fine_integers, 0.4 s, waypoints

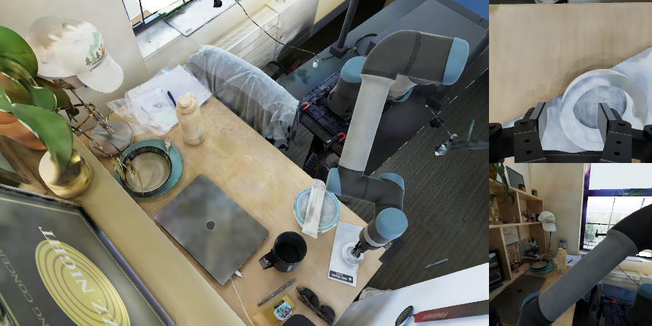R 456 451 41, 0 0 -100, 100 4 0, 44. Camera 935 387 1208, -30 -34 -89, -75 67 0
45601,45145,4069,21796,22599,-57,4394

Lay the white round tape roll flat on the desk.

45382,45169,3372,21796,22599,-55,381
